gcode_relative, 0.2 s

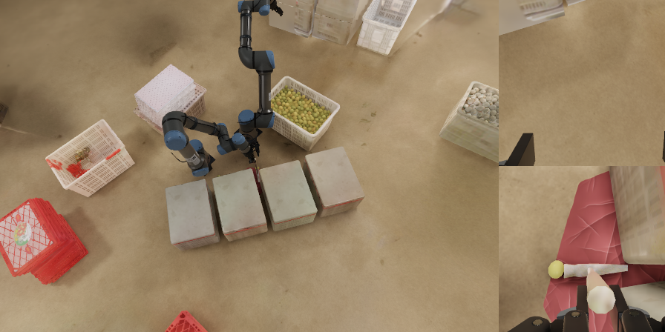R 269 103 237, 19 24 -95, 89 -45 6, 17. L -530 865 610, -9 49 -87, 99 15 -1, 87. Camera 1175 -363 2165, -41 19 -89, 54 84 -7

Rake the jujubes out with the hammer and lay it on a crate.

T1 G91 G1 X-5.2 Y4.4 Z0.2 A-0.3 B0.0 C0.0 S0.2
T2 G91 G1 X0.0 Y0.0 Z0.0 A0.0 B0.0 C0.0 S87.5
